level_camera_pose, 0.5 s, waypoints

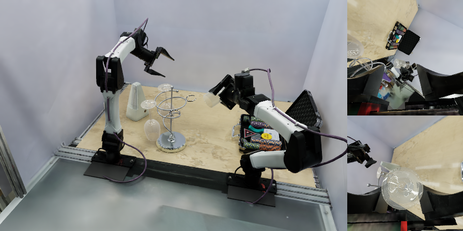R 192 582 1044, -28 25 93, 69 72 2, 67. L -33 532 1236, 80 58 15, 48 -77 41, 88. Camera 859, 0 55 83, 100 0 0
R548645511472525593569572502067 L492633559580558515548423541088

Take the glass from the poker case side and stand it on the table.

R549638530479497598555582515053 L508622558590543507531425558088
